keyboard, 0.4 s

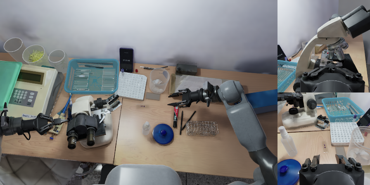R 169 954 434, -76 63 13, 16 -1 99, 45. L -311 853 289, 94 25 23, 24 0 -97, 0. Camera 1069, 1 89 45, 100 -1 0

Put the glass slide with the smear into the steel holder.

R> a36 f30 w7 q4 x1
